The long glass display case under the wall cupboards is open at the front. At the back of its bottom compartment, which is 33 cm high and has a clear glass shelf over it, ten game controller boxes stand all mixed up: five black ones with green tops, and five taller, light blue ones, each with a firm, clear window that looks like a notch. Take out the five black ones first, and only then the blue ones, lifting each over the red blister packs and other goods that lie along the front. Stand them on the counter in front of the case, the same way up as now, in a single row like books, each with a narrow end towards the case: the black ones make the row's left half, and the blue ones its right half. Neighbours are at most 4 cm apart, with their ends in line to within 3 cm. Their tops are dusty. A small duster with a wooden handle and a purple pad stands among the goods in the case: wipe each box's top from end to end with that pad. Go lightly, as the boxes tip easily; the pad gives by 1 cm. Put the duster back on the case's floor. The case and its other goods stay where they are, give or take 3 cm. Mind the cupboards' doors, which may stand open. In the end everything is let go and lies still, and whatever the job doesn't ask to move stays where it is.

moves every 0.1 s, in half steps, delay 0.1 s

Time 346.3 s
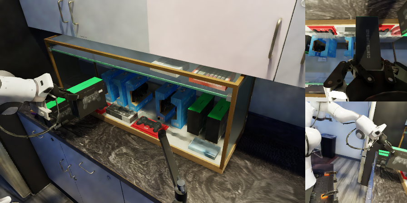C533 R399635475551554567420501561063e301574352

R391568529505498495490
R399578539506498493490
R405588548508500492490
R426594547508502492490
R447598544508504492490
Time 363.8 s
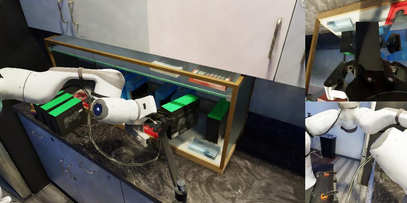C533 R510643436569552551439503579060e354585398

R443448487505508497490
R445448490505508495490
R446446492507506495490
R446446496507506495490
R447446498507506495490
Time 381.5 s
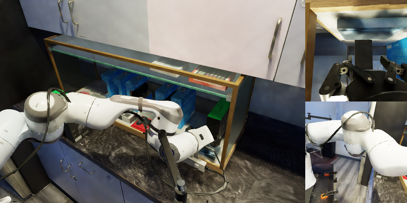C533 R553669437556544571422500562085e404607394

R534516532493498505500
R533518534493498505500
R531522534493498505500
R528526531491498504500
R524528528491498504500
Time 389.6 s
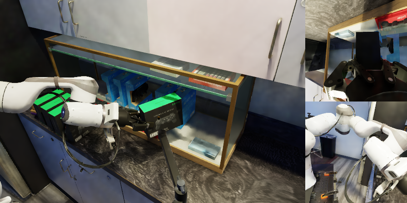C533 R488648436584543533462503593060e333593395

R499504504
R502502502
hold
hold
hold
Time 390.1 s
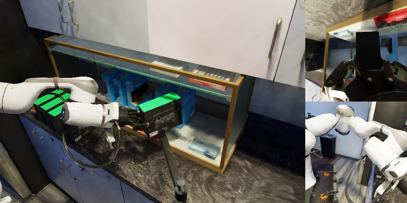C533 R488648437584542534461503592060e331594395

hold
R464500498
R429498498500498500490
R374496503500494500490
R335492504502492500490
R309494502502488500490e352498393
R301500501502484500490e351502377
R308510498500480500490
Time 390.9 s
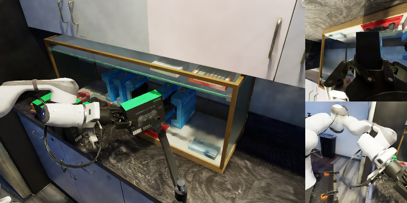C533 R465647441581542541455502589060e316593384

R320512497500478500490
R335522504498474500490
R346528513500472500490e414536380
R356544531497468503490e431546398
R362562547495464505490
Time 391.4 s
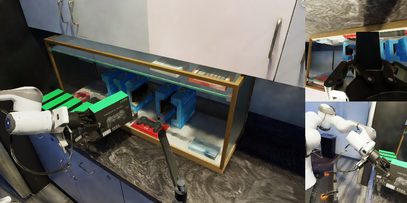C533 R430651445571544555439500579060e296595362

R383574554493466505490
R406580553491470502490
R433576542494476501490e476582480
R450572538496482501490e480586489
R467566529498488500490
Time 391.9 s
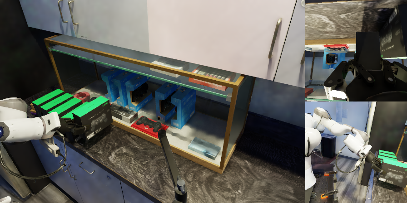C533 R408664455555550567423500564060e289602351

R474564523498492498490
R484556515
R490550510e492574492
R497532505e494558492
R499520504
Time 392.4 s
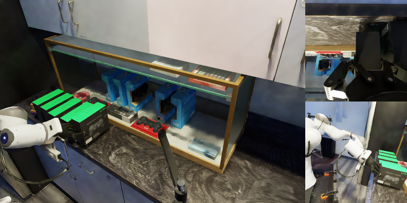C533 R404675458551552568420500560060e287612350

R500510502
R500506502
R498506502
R498506500
R498506500
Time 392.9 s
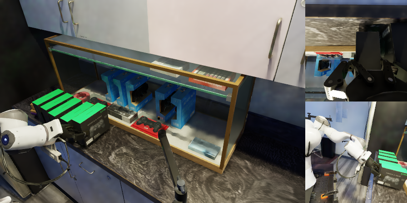C533 R404676458551552569420500560060e286616350

R498504500
hold
hold
hold
hold
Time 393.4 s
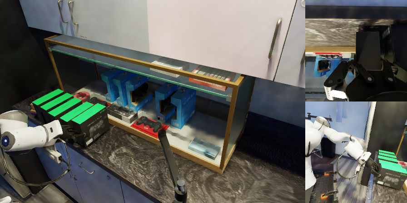C533 R404677458551551569420500559060e286618349

hold
hold
hold
hold
hold
hold
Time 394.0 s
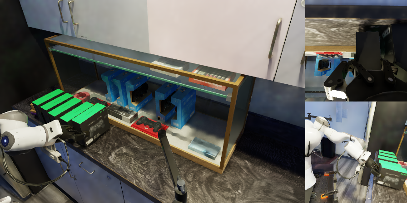C533 R404676458552551569420501560060e286618349

hold
R501510496
R499520496
R499528494
R499530496
R500520498
R504510501e497534493
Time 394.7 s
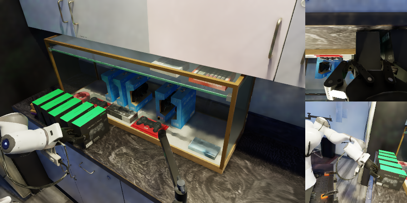C533 R403680457552551569420499560060e286619349

R504508501498498498514e499528494
R504508501500498498507
R504506501500498500507
R502508500
R500510500
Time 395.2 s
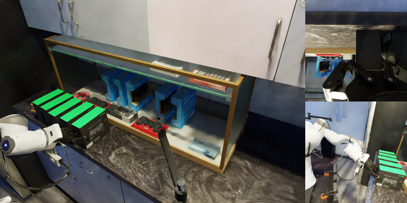C533 R404680457553550569420501560067e286622348

R498510502
R498508502
R498504502
hold
hold
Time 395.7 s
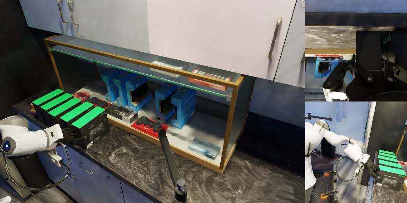C533 R404681457552550569420501560067e286624348

hold
R497480495
R495458493
R494436490498500502505
R491424486497500503505
R488424481495502505500
R486428479494502507500
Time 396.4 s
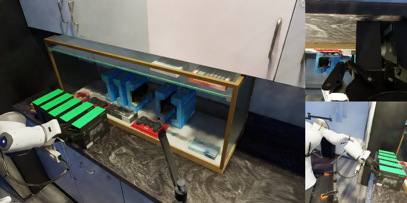C533 R404673458553548570419502559072e285621346

R487430477494502509509
R487430475494502509509
R495434474494504509506
R501438476494504509500
R527448481492504508500
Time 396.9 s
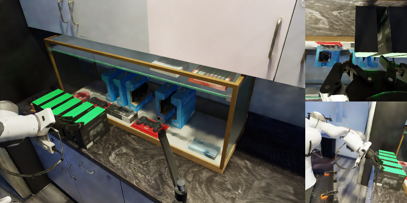C533 R402659457551550570419502559081e285609344

R550456487490506508500
R591470496488506508500
R626482506486506509500
R662492516486506509500
R685492525486504509500
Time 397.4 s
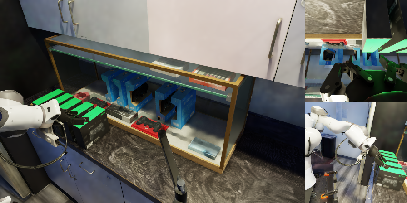C533 R413652455551555566421502561081e290599351

R694492529488502508500
R696488532490500506500
R694486529493496503500
R691484526496494501500
R691482524500492498500
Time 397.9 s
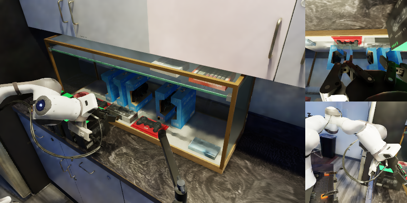C533 R447653457550562560422502563081e308598379

R692482522503492497500
R692484522507492495500
R694488523512492492500
R688494522512492490500
R682496520513492489500
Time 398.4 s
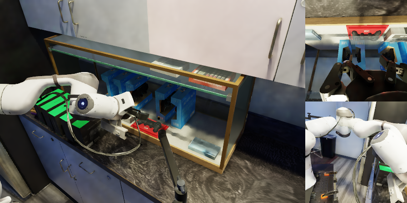C533 R480654457548561563420500561081e334598397

R662496518513494487500
R644496518511494486500
R615496516509494488500
R595496515509496488500
R567492513507496489500
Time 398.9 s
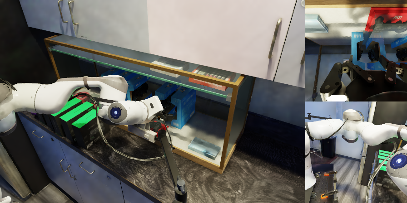C533 R505655458548555569419498558081e357602404

R542490512504498491500
R526488510502498492500
R521486509502498492500
R520484504501498494500
R520484502501500494500
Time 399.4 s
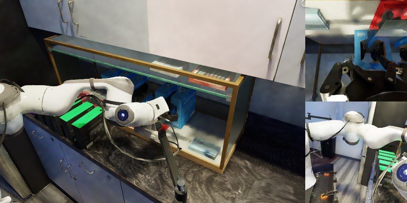C533 R510656460548553570418499557081e363604404

R520486500501500494500
R516488500
R511490498
R504494499
R500496500
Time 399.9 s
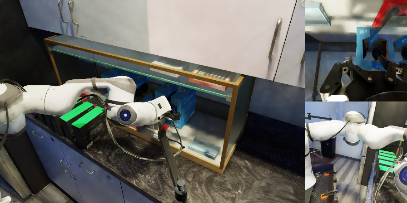C533 R512655460549552570418500557081e364605404

hold
hold
hold
hold
R496500499
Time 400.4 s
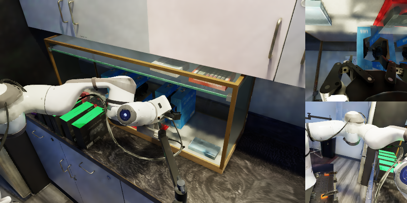C533 R513654460549551570418501557081e365604404

R496500501
R496500501
R496500501
R496500499
hold
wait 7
